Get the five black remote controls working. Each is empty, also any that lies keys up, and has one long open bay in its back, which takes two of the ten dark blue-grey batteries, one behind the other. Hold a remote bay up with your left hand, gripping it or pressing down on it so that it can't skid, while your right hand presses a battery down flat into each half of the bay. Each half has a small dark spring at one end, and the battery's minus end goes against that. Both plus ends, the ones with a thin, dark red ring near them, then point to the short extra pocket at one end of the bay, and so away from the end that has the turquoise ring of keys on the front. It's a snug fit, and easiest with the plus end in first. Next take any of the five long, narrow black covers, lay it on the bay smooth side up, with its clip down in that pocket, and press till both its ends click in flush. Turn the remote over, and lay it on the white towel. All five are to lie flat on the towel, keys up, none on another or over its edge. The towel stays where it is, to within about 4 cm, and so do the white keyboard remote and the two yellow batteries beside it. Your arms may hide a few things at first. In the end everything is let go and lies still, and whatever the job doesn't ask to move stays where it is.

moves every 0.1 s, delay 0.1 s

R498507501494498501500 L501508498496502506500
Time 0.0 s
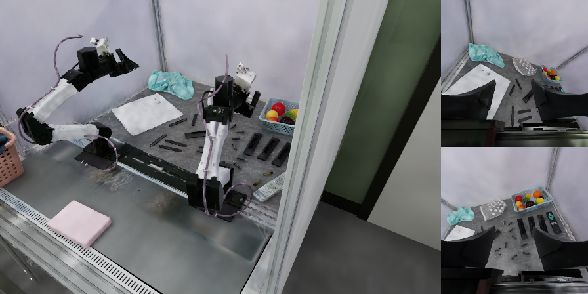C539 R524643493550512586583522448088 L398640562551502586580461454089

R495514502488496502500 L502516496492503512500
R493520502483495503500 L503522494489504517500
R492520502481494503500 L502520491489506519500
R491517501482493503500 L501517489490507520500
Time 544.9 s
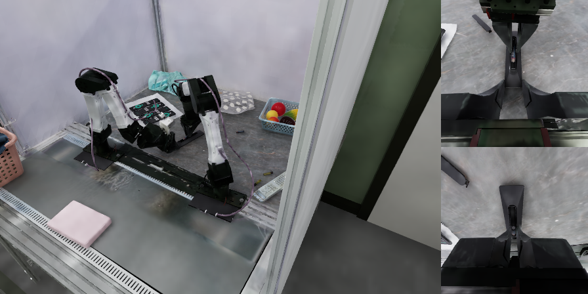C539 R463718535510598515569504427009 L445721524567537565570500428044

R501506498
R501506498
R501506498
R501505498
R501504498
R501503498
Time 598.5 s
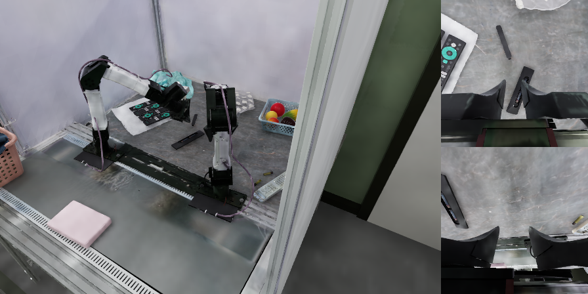C539 R498705504510598516582501443069 L456705554538570561591484462039

R499498494 L507515534477489513500
R499498494 L506517532477489513500
R499498494 L503518528478489512500
R500497496 L501516523480490511500
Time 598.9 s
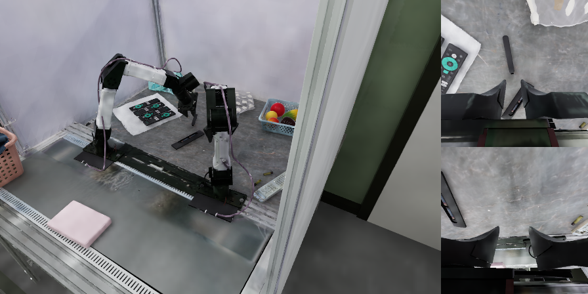C539 R498705503509598515583501444069 L461708568522583551597488477038

R500497498 L498514517482492510500
L496508507486495507500
L496506504488496506500
L496504504490496506500
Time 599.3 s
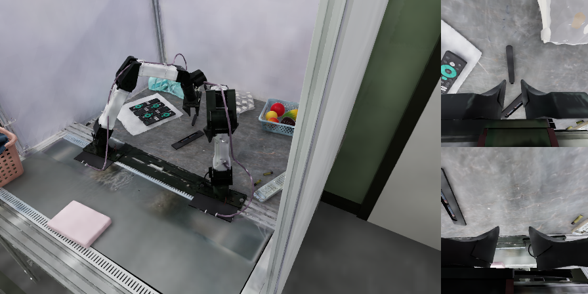C539 R498704502509598516583502445069 L463712575512591540599493487038

L500503507491496505500
L499505508492496504500
L495506506492496505500
L495505505493496504500
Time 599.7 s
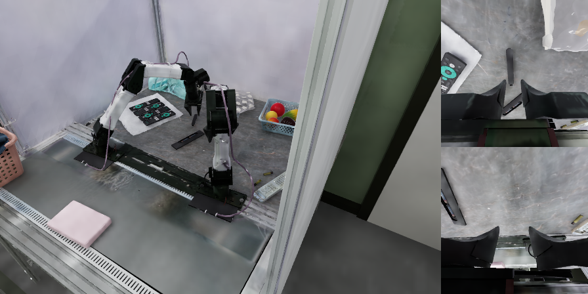C539 R498704502509598516583502445069 L464713577507594534599496491038

L498503506493497503500
L498504506493497503500
L498503504494497503500
L496503501495498503500
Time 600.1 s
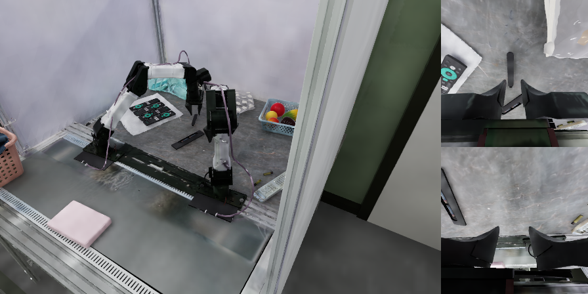C539 R498704502509598516583502444069 L465714580504595531600497494038

L494502498496499502500
L495500497497499501500
L497499499
L497499499
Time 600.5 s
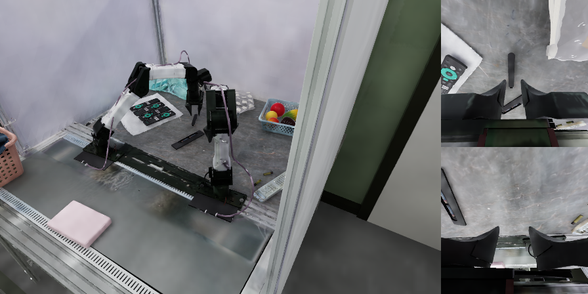C539 R498704502509598516583502444069 L464715580503596529600499494038

L497499499
hold
hold
hold
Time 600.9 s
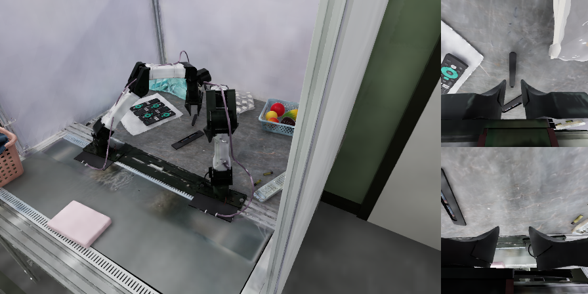C539 R498704502509598516583502444069 L463715579502596527600499495038

hold
L501499501
L501499501
L501499501
L501499501
L501506503501502500500
L501512504
L501517506501503500500
L500519505501504500500
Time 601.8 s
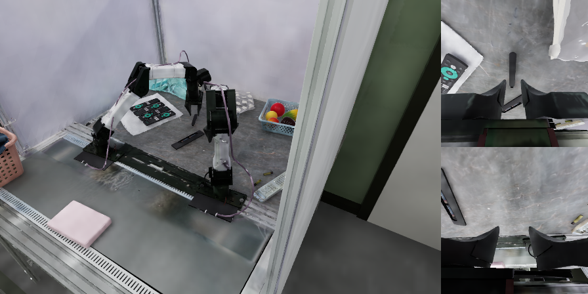C539 R498704502509598516583502444069 L464715580503596527600499495038

L497522503500504502500
L497522502499504502500
L498520502500504501500
L498520501499504502500
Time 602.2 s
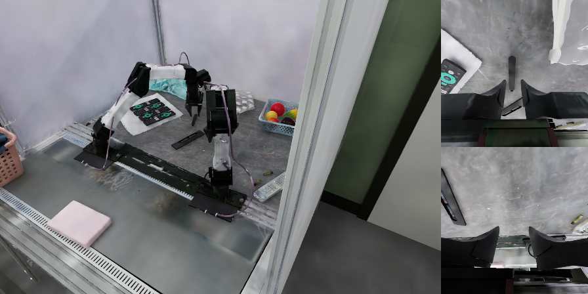C539 R498704502509598516583502444069 L464717581504596528600498494038

L497523499499503502500
L498521499499503502500
L498520499499502502500
L497517498499502502500
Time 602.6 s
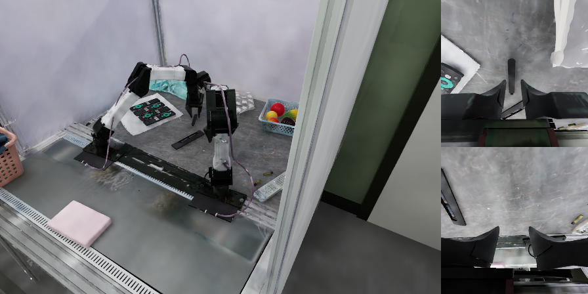C539 R498704502509598516583502444069 L464719582504596528600498493038

L497516498499502502500
L496516498499502502500
L496514498499502502500
L496514498499502502500
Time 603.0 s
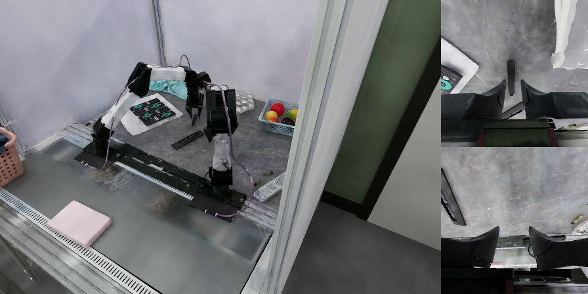C539 R498704502509598516583502444069 L464721582504596528600497493038

L497511498499502502500
L499507499
L500504500
L499503500
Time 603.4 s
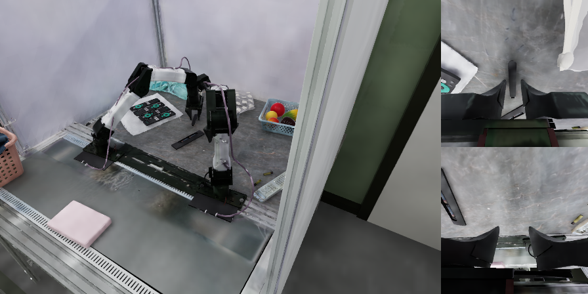C539 R498704502509598516583502444069 L463723582504596527600499492038

hold
hold
hold
L499501499500500501462
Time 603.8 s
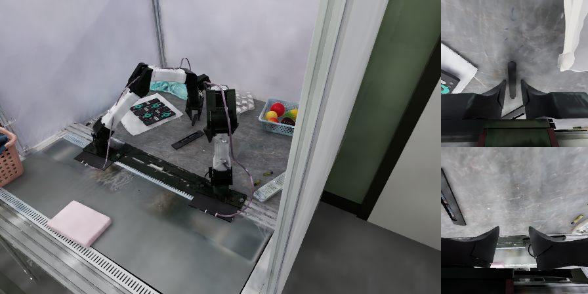C539 R498704502509598516583502444069 L463723582504596527600499491038

L499501499500500501462
L500501499500500500476
L499500499500500500485
L499501499500500500485
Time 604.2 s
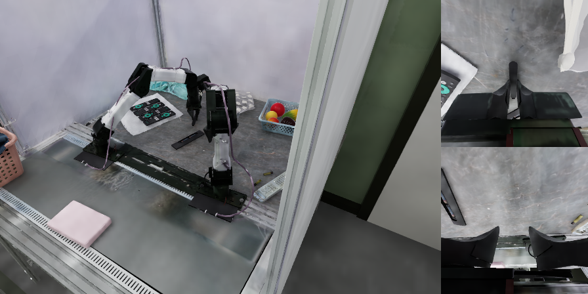C539 R498704502509598516583502444069 L463723582504596527600499491016

L499501499500500500485
L501485499502500497490
L503469500504500494490
L500461487504506495490
L498453475504513496490
L496448465504519496490
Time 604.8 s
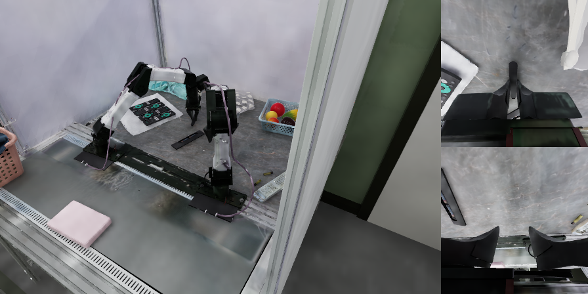C539 R498704502509598516583502444069 L462723581504596527600499491016

L501445460505523494490
L506451466505520493490
L505460466505520493490
L502469465504521495490
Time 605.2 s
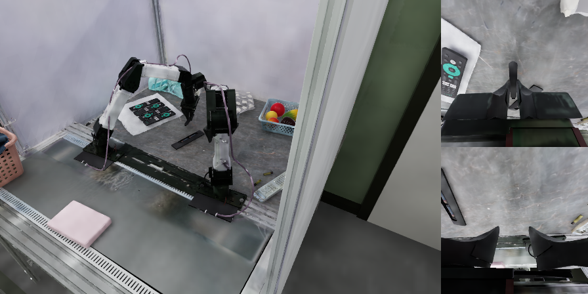C539 R498704502509598516583502444069 L458715569507596527596500472017

L500475471503517496490
L502476468503518495490
L505478470504517493490
L502480469504517493490
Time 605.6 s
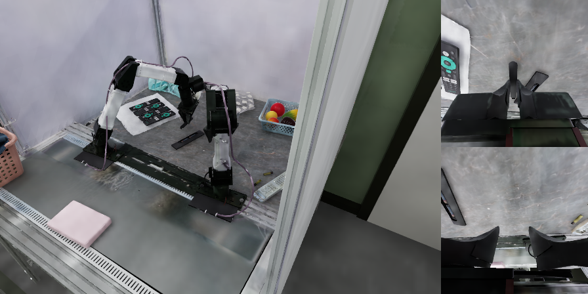C539 R498704502509598516583502444069 L455714560509597525590503457017

L506478479503513493490
L509478483503511492490
L510480487503510492490
L506482485503509493490
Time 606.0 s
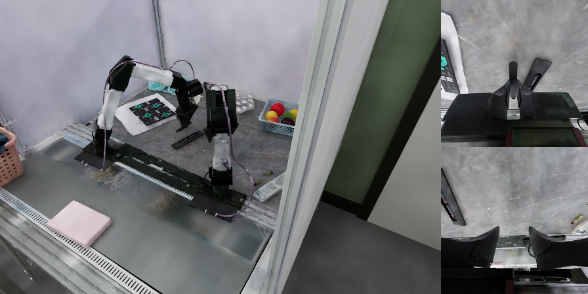C539 R498704502509598516583502444069 L454715554511597523585503447017

L507481484503509493490
L509479486503508492490
L509479489503507492490
L509480490503507493490
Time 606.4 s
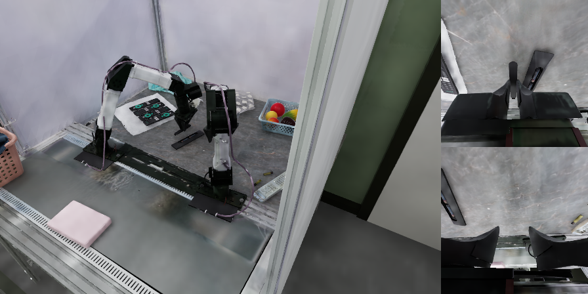C539 R498704502509598516583502444069 L452716549513597523580504441017

L508480490502506493490
L508480489502506493490
L508479491502505493490
L509478494502504493490
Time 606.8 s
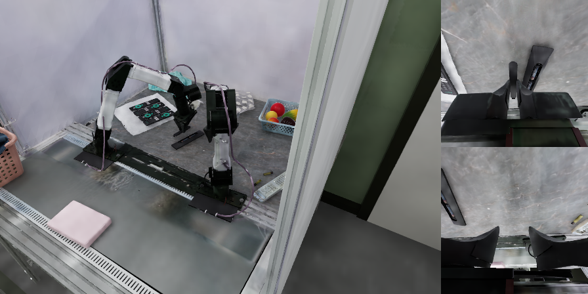C539 R498704502509598516583502444069 L452717547513597522578504438017

L511478497502503492490
L510478497502502492490
L510478497502502493490
L509478497502502493490
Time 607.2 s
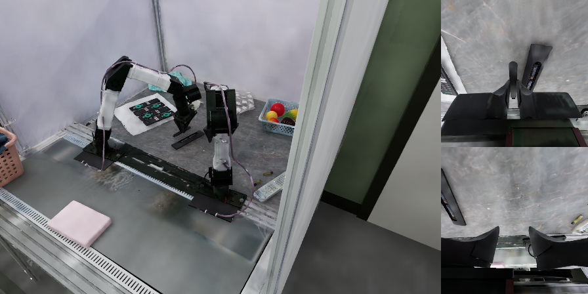C539 R498704502509598516583502444069 L452717547514596522577503436017

L509480498502502493490
L507485499501501495490
L505493500
L502500500
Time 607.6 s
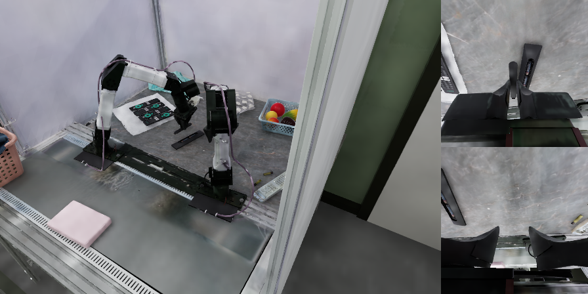C539 R498704502509598516583502444069 L454711546520595524576500435017

L502502501
L502502501
L502502501
L502502501
L502502501
L501502501
L500503500
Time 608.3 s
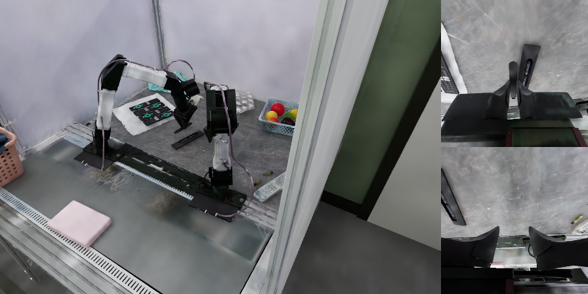C539 R498704502509598516583502444069 L454711546521595524576499435017

L499504500
L499504500
L499504500
L500502500
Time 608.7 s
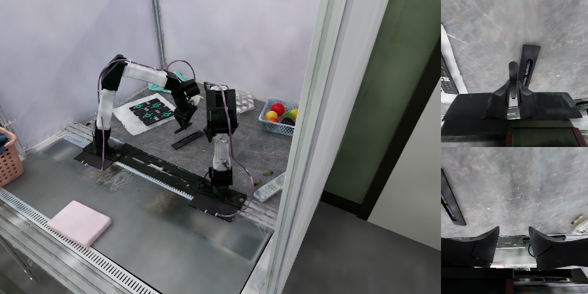C539 R498704502509598516583502444069 L454711546521595523576499435017

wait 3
L507503492501503499490
L512505485501505498490
L516507481502507497490
L517508482502507497490
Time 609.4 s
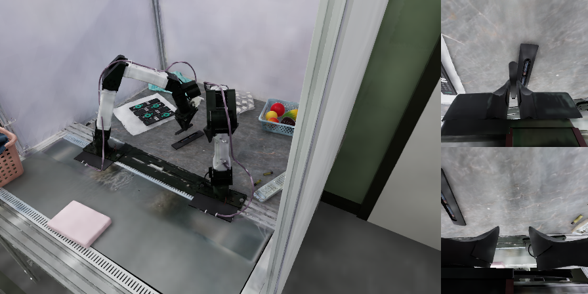C539 R498704502509598516583502444069 L456712544522595523574499433017

L514508487502505497490
L510508492501504498490
L506506496501503499490
L503507498
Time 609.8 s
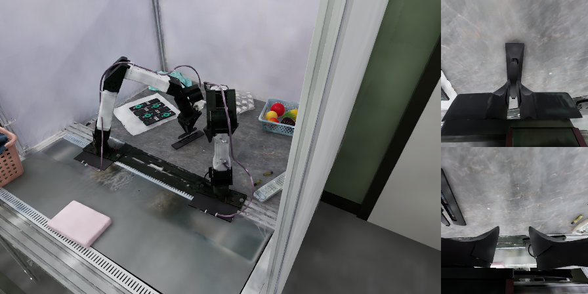C539 R498704502509598516583502444069 L460713539525594522570498429017

L501509498501501502490
L501509498
L499511498500501503490
L499510499
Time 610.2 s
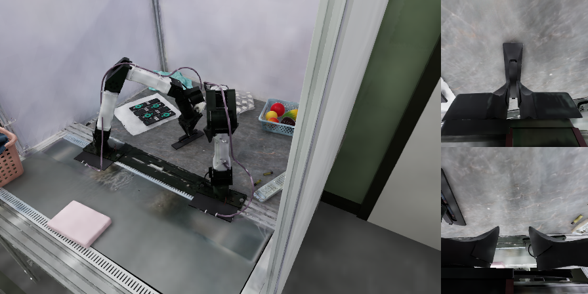C539 R498704502509598516583502444069 L461716538524595522570499428017

L499506500
L500504501
L500503501
L499503500
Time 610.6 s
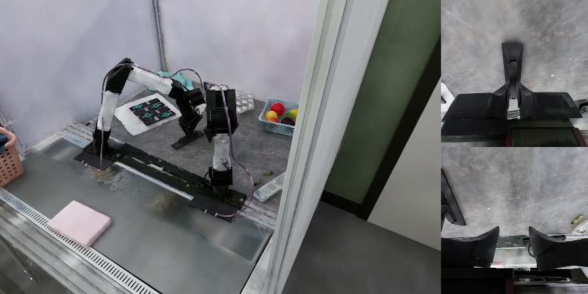C539 R498704502509598516583502444069 L461717538523595522569499428017

L499503500
L499503500
L498503500
L498503500
L497504500
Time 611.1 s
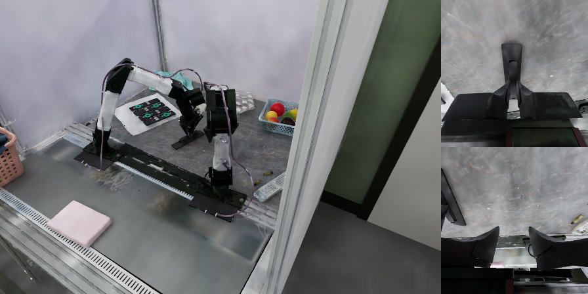C539 R498704502509598516583502444069 L461717538524595522569499428017

L496504500
L496504500
L496503500
L497502500
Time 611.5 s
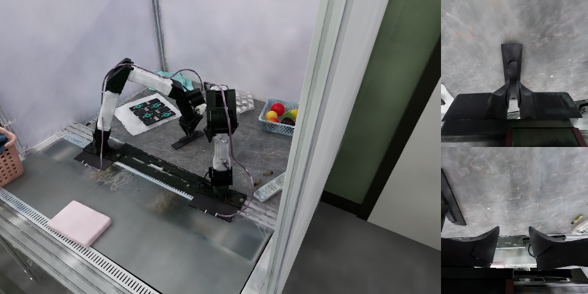C539 R498704502509598516583502444069 L461718538524595522569499428017

L498501500
L498501500
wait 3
L499500500500500501514
L500500500500500501512
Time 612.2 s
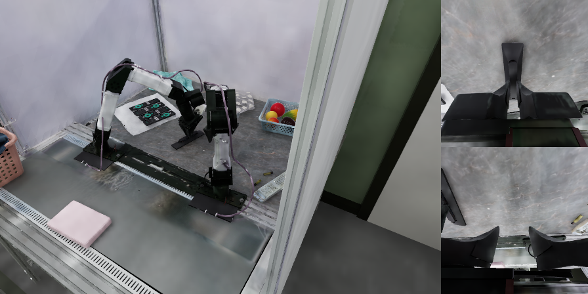C539 R498704502509598516583502444069 L461718538524595522569500428017

L500500500500500501511
hold
L500498500
L500497500
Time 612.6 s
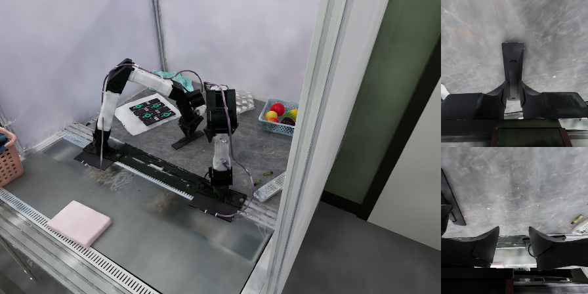C539 R498704502509598516583502444069 L460719538523595522569500428028

L503484501501500496500
L506470501502500492500
L507471502502500492500
L507471502502500492500
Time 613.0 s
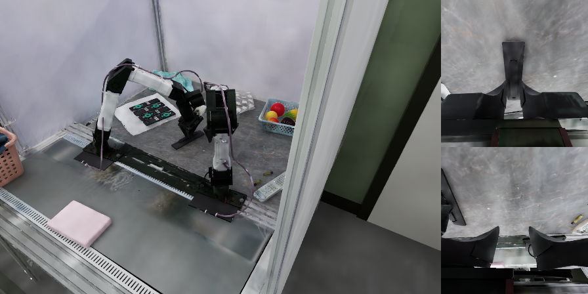C539 R498704502509598516583502444069 L460718538522595522569500428028

L507474502501500493500
L506478502501500494500
L506480502501500494472
L507479502501500494472
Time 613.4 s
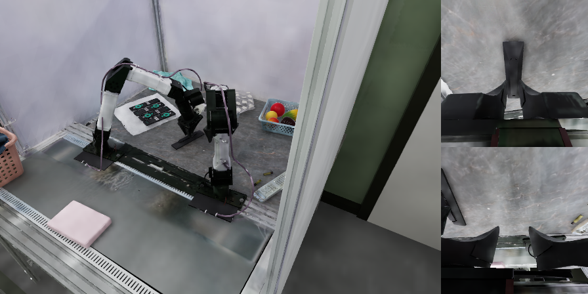C539 R498704502509598516583502444069 L460717538523595522569500428028

L507480502501500494483
L506484502501500495500
L504492501500500497500
hold
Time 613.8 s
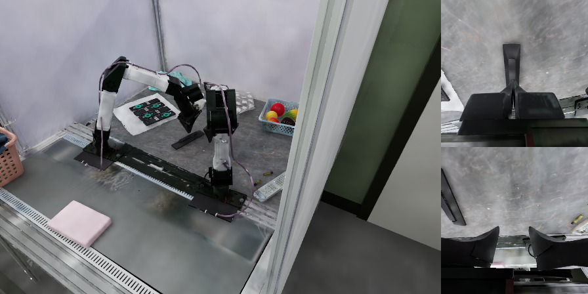C539 R498704502509598516583502444069 L462711538529593524569497428000

L503507504498500502500
L507510507497500504500
L507511507497500504500
L505519507496500506500
